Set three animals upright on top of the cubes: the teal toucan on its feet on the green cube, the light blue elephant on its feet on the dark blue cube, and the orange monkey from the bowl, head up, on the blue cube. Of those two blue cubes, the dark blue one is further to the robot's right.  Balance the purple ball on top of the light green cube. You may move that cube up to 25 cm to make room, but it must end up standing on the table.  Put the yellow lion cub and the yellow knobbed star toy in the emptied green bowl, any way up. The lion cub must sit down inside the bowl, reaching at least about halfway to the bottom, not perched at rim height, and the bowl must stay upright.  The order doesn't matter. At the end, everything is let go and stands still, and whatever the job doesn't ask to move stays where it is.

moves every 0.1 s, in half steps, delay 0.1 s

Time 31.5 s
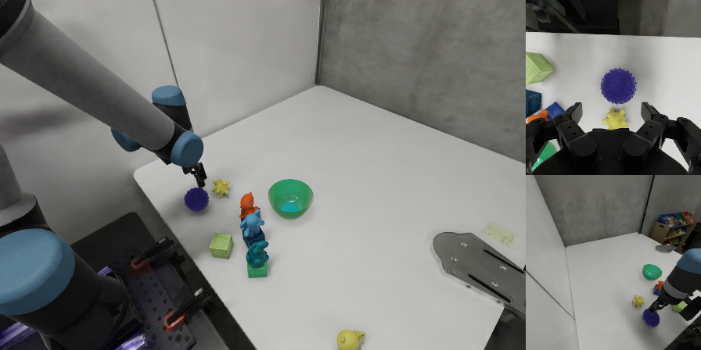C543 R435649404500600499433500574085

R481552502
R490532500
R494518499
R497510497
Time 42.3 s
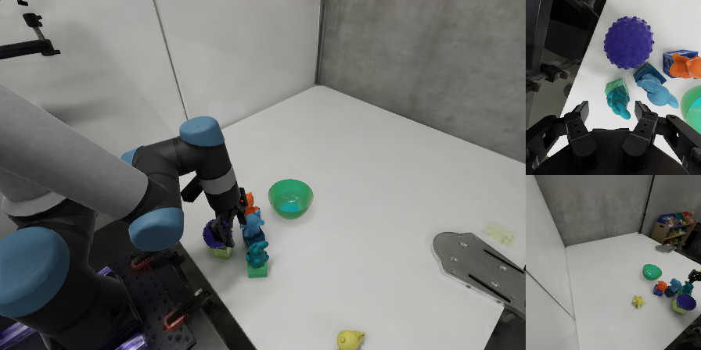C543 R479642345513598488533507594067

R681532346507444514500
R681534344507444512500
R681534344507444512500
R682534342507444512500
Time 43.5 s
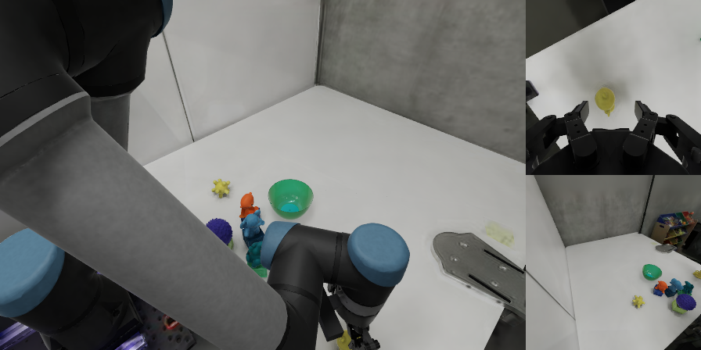C543 R537655295501600500471500596067

R515524487
R510512494
R507506498
R504502499
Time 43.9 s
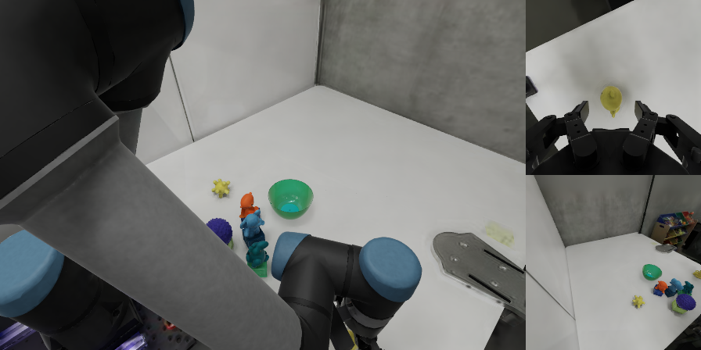C543 R538658294500600500469500595067

R504500499
hold
hold
hold
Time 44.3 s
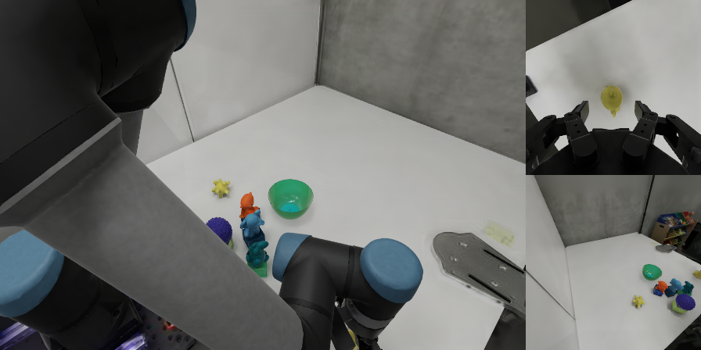C543 R539658294500600500469500595067

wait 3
R500514500
R500528500
R500550500
R500570500
R498568501
R498562501
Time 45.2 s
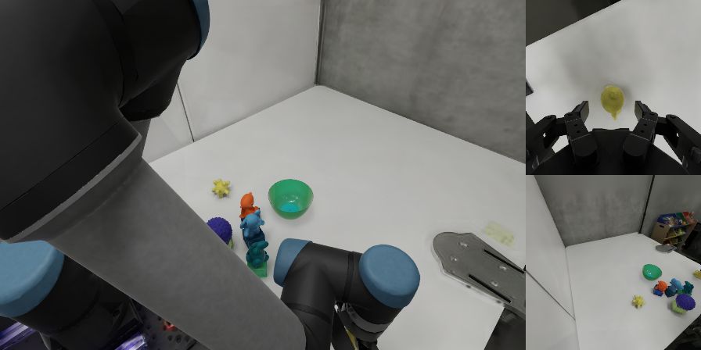C543 R539663294500600500469500595067

R498544501500502500460
R496530501500502500460
R496518501500502500460
R496510501
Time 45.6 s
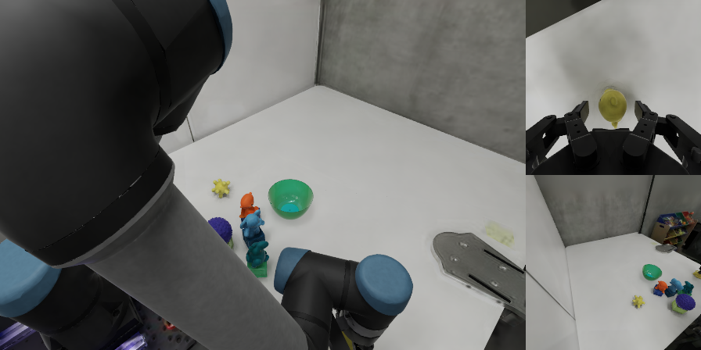C543 R539669294500600500469500595061

R496506501500500502460
R496504501500500502460
R496504501500500502470
R495504503500500502470
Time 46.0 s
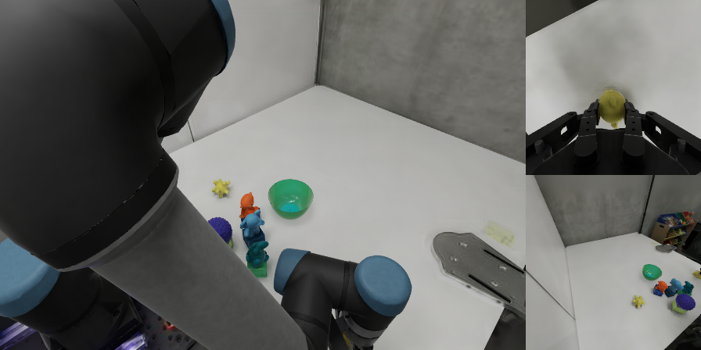C543 R539669294501600500470500595031

R495504503500500502470
R495504503
R495504503
R495504503
R495504503
R495504503
R495504503
R495490503
R495476505
R491446522
R488418540
R476406583
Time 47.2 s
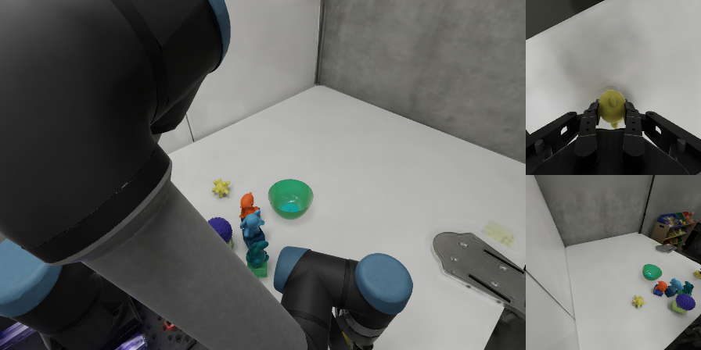C543 R539667294500600500470500595031

R467404622
R456410660
R447416687
R441424704
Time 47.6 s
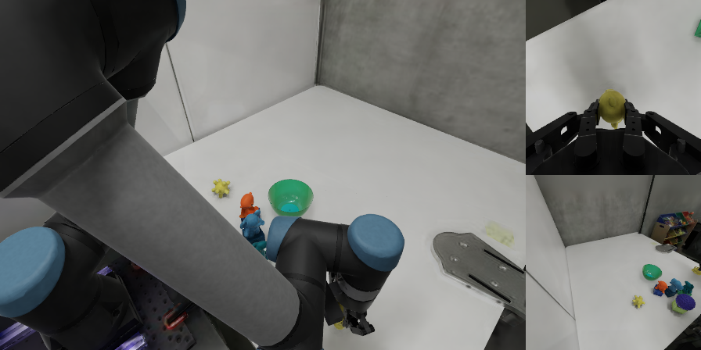C543 R536656307500600500470500595031

R439430714
R435438719
R435444721
R434454723
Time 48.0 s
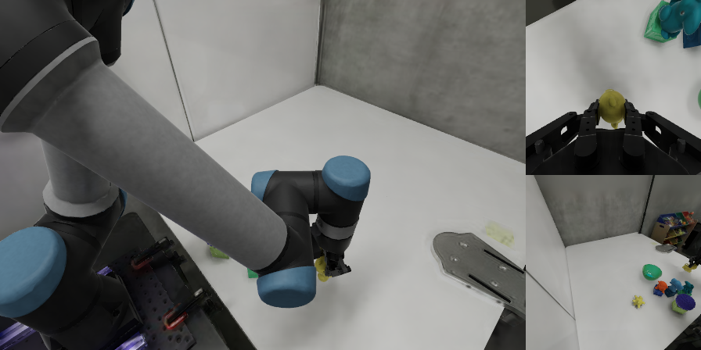C543 R529648332500600500470500595031

R436460725
R435468727
R435476727500498498490
R437490721
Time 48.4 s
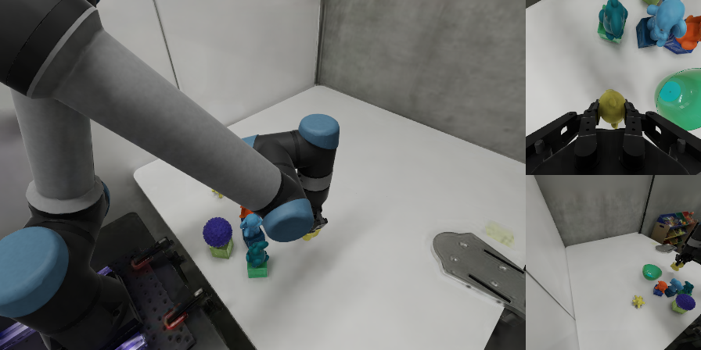C543 R522643358499600500470500595031

R439504714
R446538684
R454568656
R465592611
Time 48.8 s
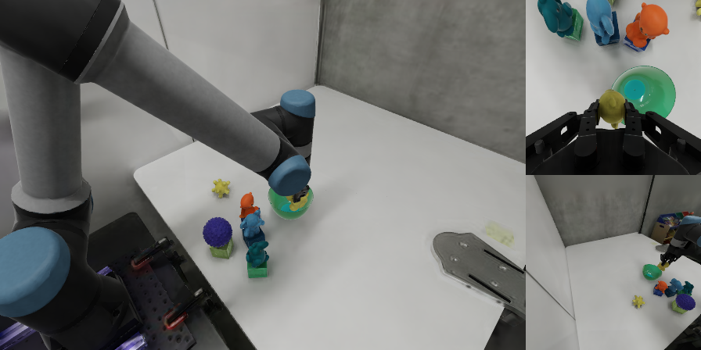C543 R515644383500600500470500595031

R476608574
R485596544
R490580524
R495552513
